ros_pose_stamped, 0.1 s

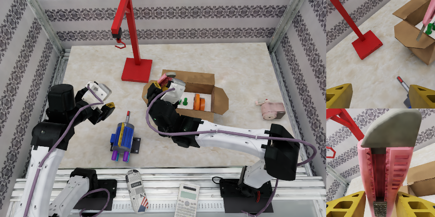R 293 24 296, 98 13 -14, 4 -85 -53, 29. L 247 217 290, 74 -41 -53, -62 -73 -30, 56. Camera -169 3 956, 49 2 -87, 0 -100 -2
right_pose: {position: {x: 0.2933, y: 0.0243, z: 0.2957}, orientation: {x: -0.737, y: 0.162, z: -0.618, w: 0.222}}
right_gripper: {position: 0.0292}
left_pose: {position: {x: 0.2472, y: 0.2173, z: 0.2898}, orientation: {x: 0.793, y: -0.367, z: 0.485, w: 0.037}}
left_gripper: {position: 0.0560}

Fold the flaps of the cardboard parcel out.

right_pose: {position: {x: 0.2754, y: -0.0119, z: 0.3118}, orientation: {x: -0.798, y: 0.145, z: -0.546, w: 0.211}}
right_gripper: {position: 0.0000}
left_pose: {position: {x: 0.2465, y: 0.2150, z: 0.2901}, orientation: {x: 0.791, y: -0.370, z: 0.486, w: 0.039}}
left_gripper: {position: 0.0570}
